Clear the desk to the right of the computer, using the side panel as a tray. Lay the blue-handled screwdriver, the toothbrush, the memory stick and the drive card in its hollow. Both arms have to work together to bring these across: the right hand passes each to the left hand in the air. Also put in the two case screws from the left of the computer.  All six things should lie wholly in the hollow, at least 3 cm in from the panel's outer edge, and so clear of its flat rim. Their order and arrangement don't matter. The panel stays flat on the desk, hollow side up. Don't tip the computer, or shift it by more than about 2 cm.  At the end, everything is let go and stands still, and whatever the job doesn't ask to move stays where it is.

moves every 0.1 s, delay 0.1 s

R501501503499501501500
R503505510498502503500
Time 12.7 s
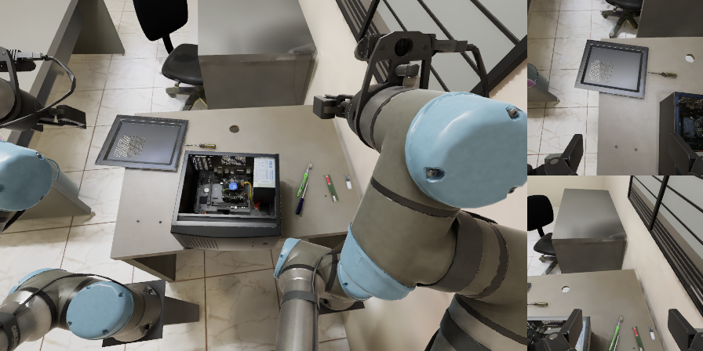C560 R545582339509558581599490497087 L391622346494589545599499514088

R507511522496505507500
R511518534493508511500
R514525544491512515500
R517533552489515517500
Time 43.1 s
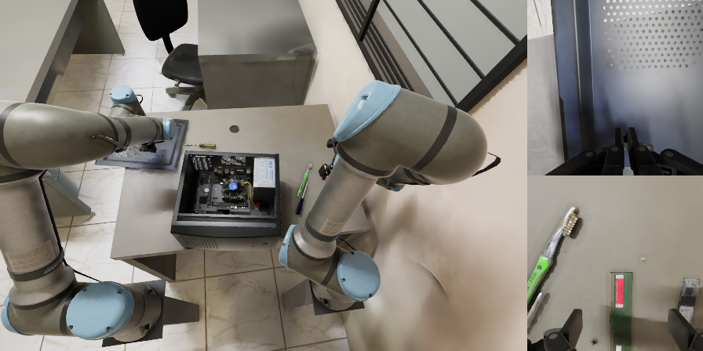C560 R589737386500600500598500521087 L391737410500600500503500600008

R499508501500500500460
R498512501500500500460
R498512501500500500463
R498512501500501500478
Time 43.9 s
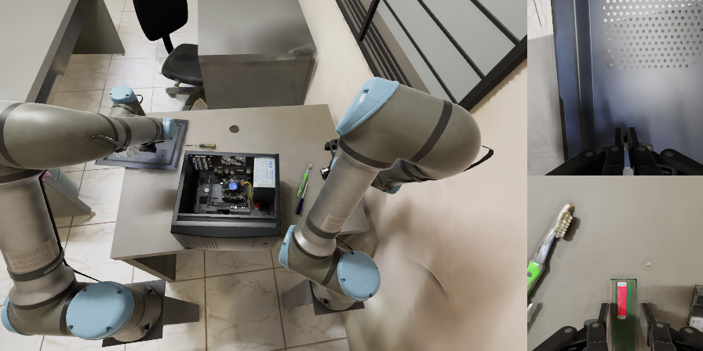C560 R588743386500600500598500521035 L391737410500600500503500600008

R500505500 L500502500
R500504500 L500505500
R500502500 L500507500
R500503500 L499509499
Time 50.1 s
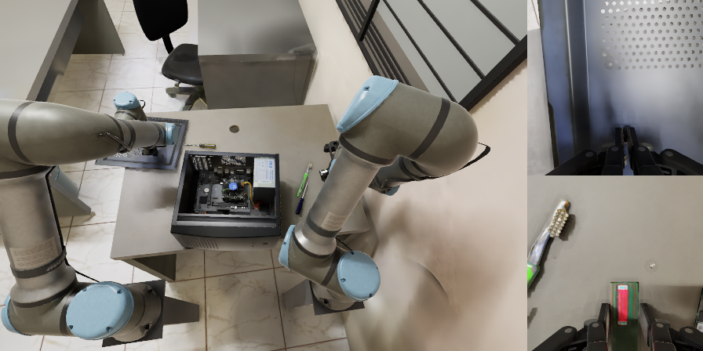C560 R588746386500600500598500520035 L391743411500600500503500600008

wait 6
R500501501
hold
hold
R500500500
R500500500
hold
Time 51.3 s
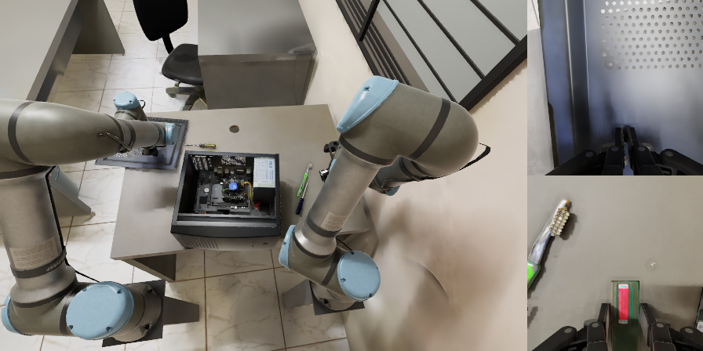C560 R588746386500600500598500520036 L391743410500600500503500600008

hold
hold
hold
hold
hold
hold
hold
R500501501
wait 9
R500500500500500500464
R500500500500500500464
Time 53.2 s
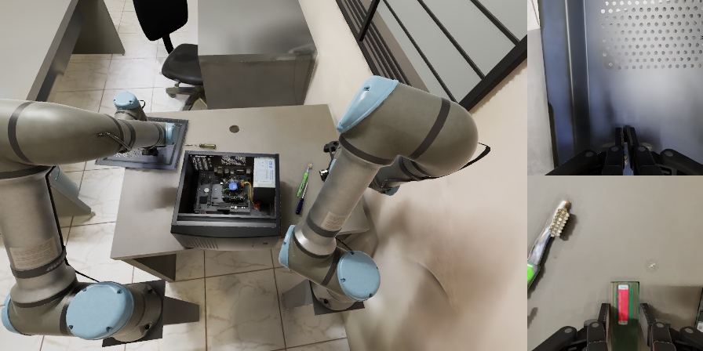C560 R588746386500600500598500520035 L391743410500600500503500600008

R500500500500500500465 L500501500500499500518
R500500500500500500471 L500502500500499500518
R500500500500500500471 L500502500500499500518
R500500500500500500471 L500501500500500500507
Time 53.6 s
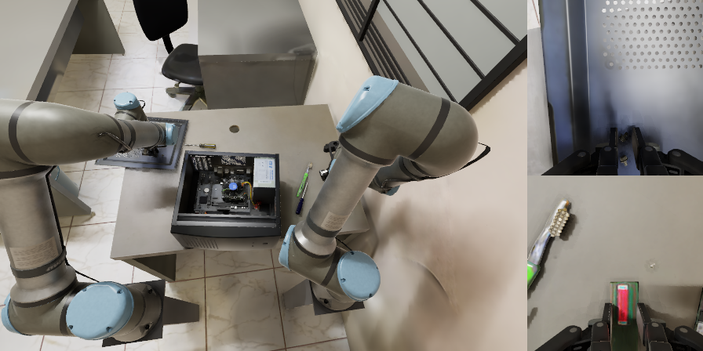C560 R588746386500600500598500520029 L391744410500600500503500600022

R500496500 L500495500
R500492500 L500490500
R500487500 L500485501
R500484501 L500483502
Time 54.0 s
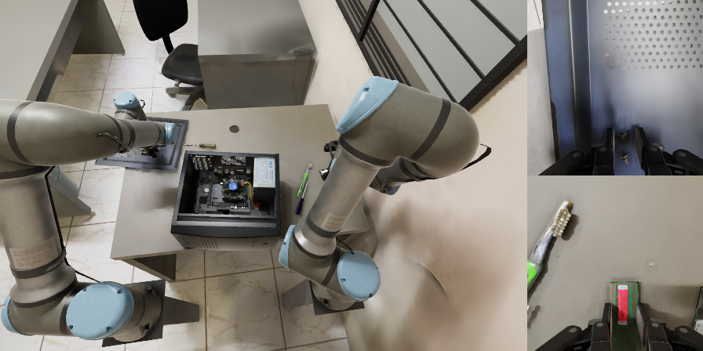C560 R588744386500600500598500520029 L391743410500600499502501600025

R501487501 L500486502
R501486501 L500485501501500500522
R500486500 L500485501500500500522
R500486500 L500486501500500500521
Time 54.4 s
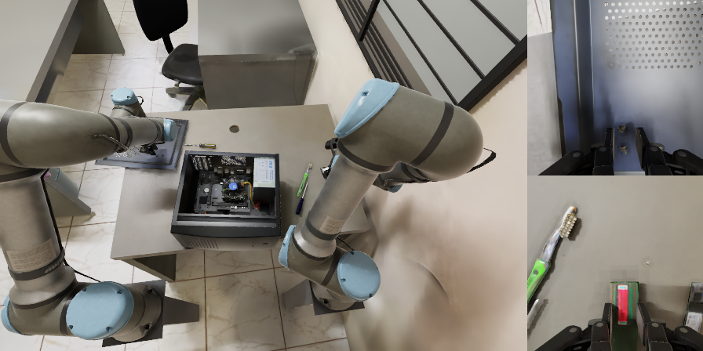C560 R588739386500600500598500520029 L391737410500600500502500600039

R500493500 L500492502500500500508
R501497500 L500495502
L500497502
L500497501
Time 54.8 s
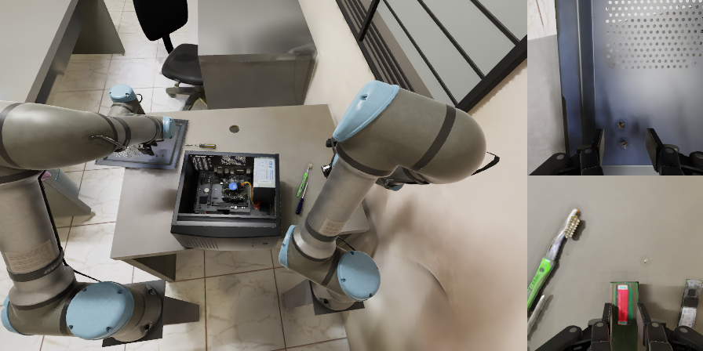C560 R588737386500600500598500520029 L391736410500600499502501600047

L500497501
L500498501
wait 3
L512498506501499498500
L546492522504497492500
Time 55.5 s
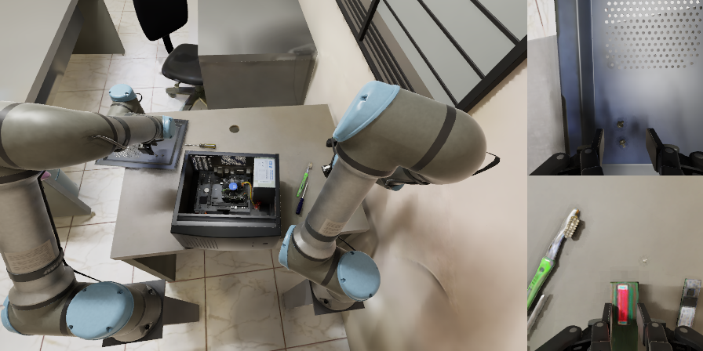C560 R588737386500600500598500520029 L391735411500600500502500600047

L594483540507493483500
L637474548507491475500
L597482530504494483500
L608475524502495481500
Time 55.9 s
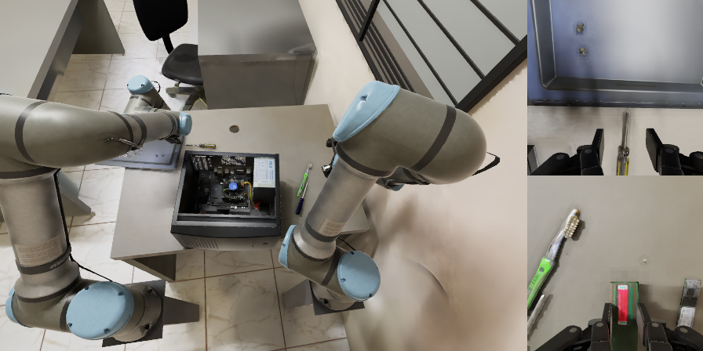C560 R588737386500600500598500520029 L430727426524597509492492599047

L627466517500496477500
L611470514500497479500
L596471502497498482500
L587472497496499484500
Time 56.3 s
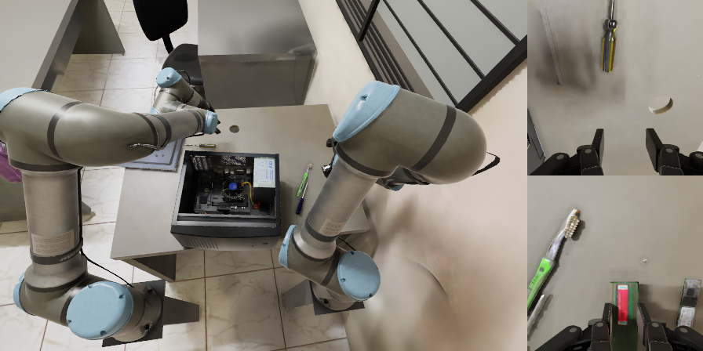C560 R588737386500600500598500520029 L464717431544589511487494599047

L587471495495500484500
L538488496498500493500
L509499498
L501503499
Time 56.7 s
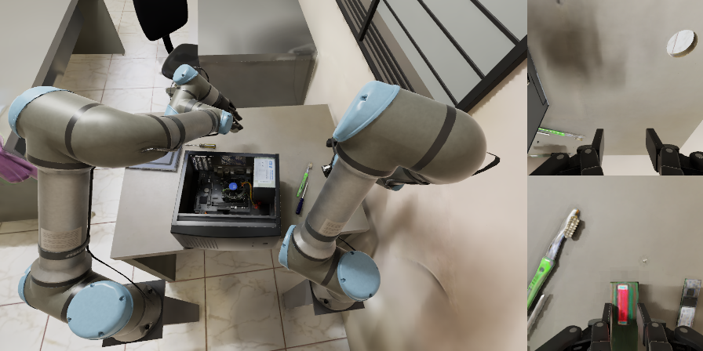C560 R588737386500600500598500520029 L487709430557582509485500599047

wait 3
R499500501
R498500503500502500490
R496499506500504500490
R494499510500506500490
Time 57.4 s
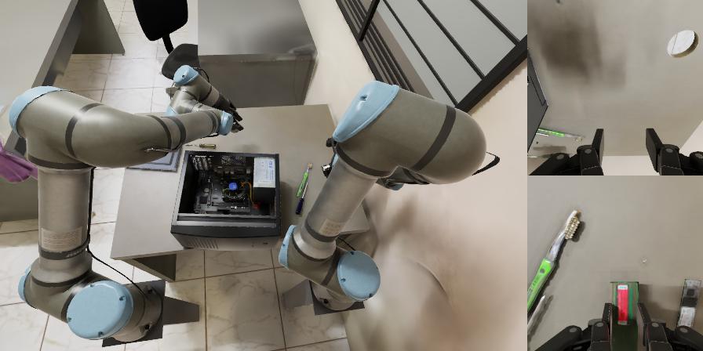C560 R587736387500600500598499519029 L487709430557582509485500599047

R492498513500507500490
R490498515500509500490
R488497517500511500490
R485497520500513500490
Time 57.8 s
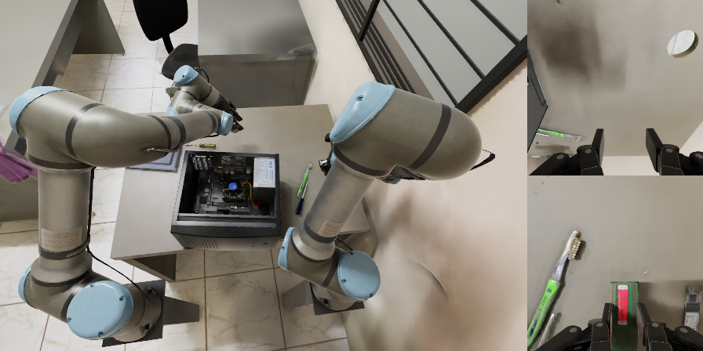C560 R584735392501600501600499507029 L487709430557582509485500599047

R483496522500514500490
R480496523500515500490
R478495524500516500490
R476494526500518500490
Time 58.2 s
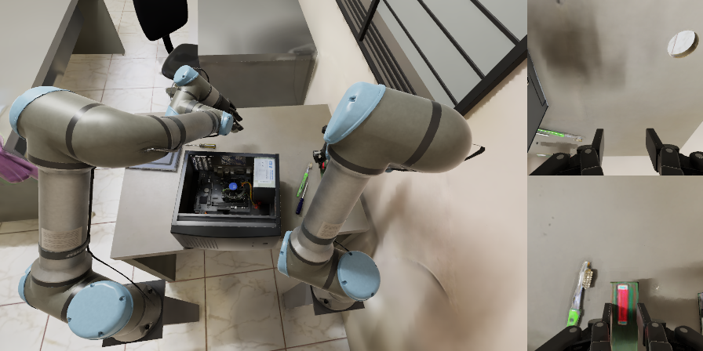C560 R577733401501600501599499488029 L487709430557582509485500599047

R473494526500519500490
R471493526500519500490
R468493526500519500490
R466492527500520500490
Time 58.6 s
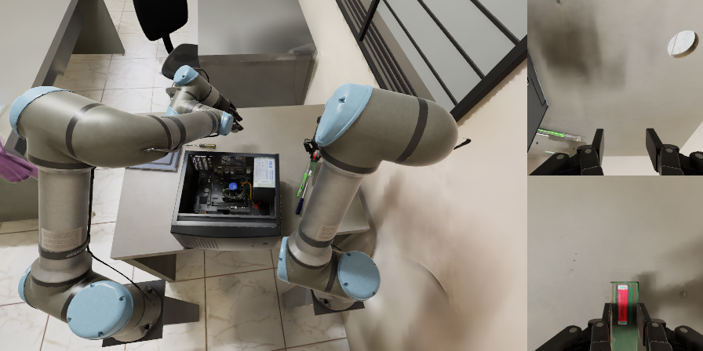C560 R568730409501600501595499467029 L487709430557582509485500599047

R463493526500521500490
R461492524500521500490
R460492523500521500490
R459491521500521500490
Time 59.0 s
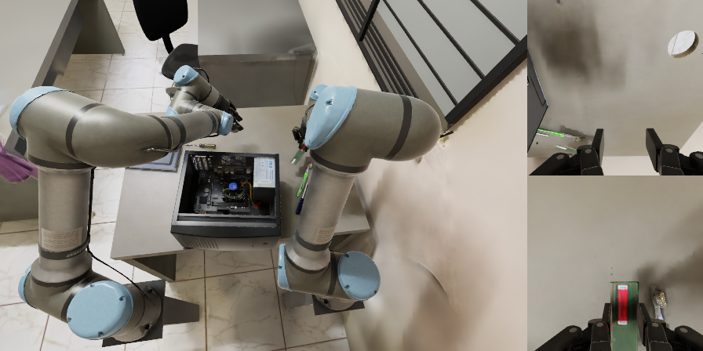C560 R553726419502600501581499441029 L487709430557582509485500599047

R457491520500521501490
R456491518500520501490
R456491517500520501490
R456491514500519500490
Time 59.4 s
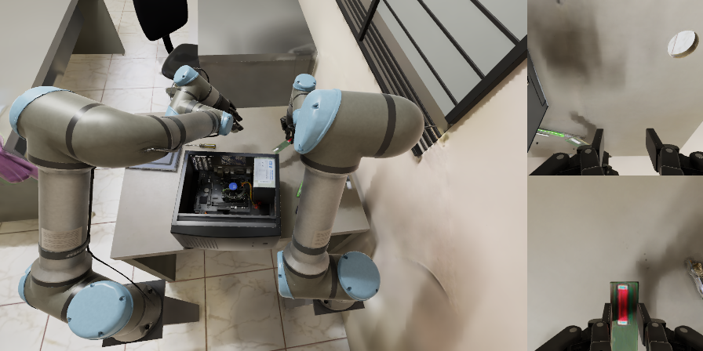C560 R539723426501600500565500424029 L487709430557582509485500599047

R457491512500519500490
R458492510500518500490
R459493509500517501490
R461493507500516501490
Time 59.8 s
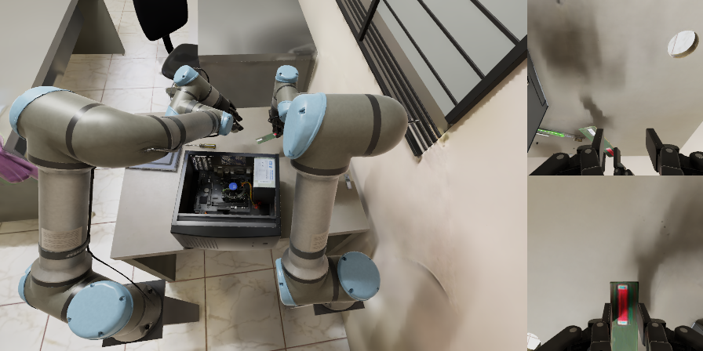C560 R524719430501600501544500410029 L487709430557582509485500599047

R463493506500515501490
R466494504499514500490
R469495503499512500490
R473496502499511500490
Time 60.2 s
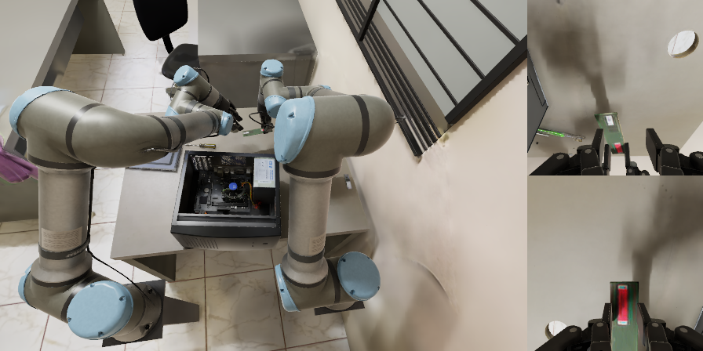C560 R511716432500600500527500404029 L487709430557582509485500599047

R477496501500509500490
R481498501500507500490
R486499500500505500490
R492500500500503500490
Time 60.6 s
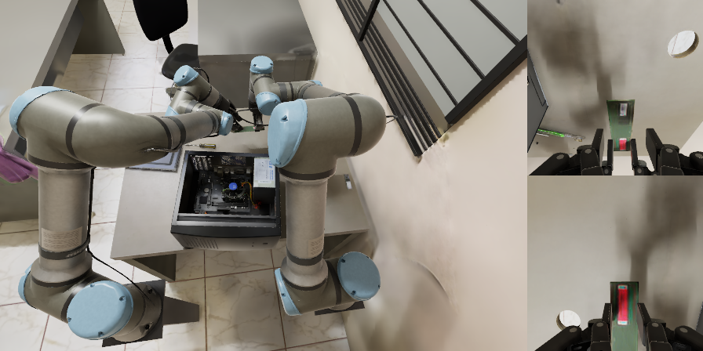C560 R503714432500600500516500401029 L487709430557582509485500599047

R496501500
hold
hold
hold
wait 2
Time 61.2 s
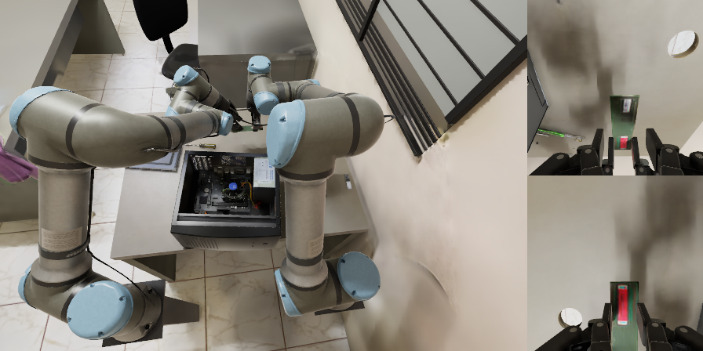C560 R501714432500600500514500401029 L487709430557582509485500599047

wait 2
R500494500
R500488500
R500487499
R500486500
R500485500
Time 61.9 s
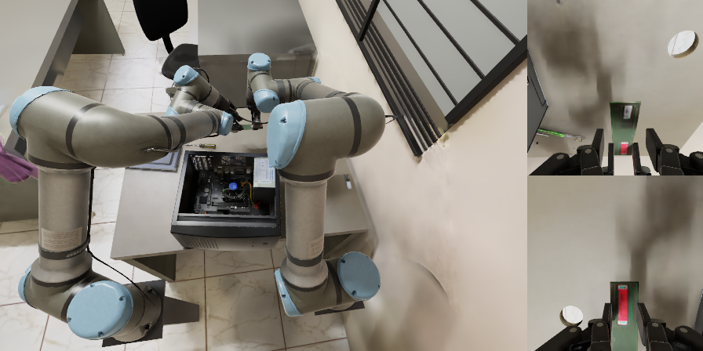C560 R501711432500600500514500401029 L487709430557582509485500599047

R500486500
R500491500
R500496500
R500497500
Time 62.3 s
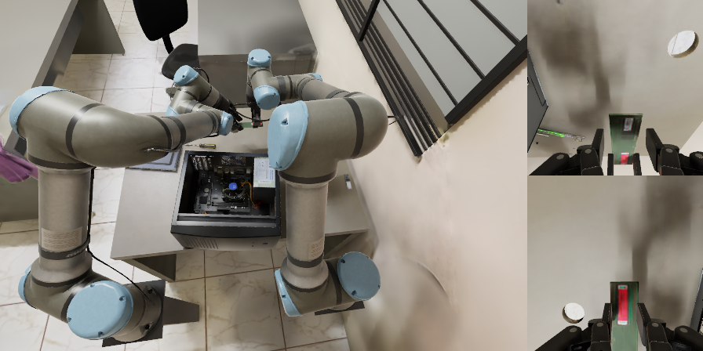C560 R501708432500600500514500401029 L487709430557582509485500599047

R500498500
R500498500
hold
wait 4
L500500500500501500460
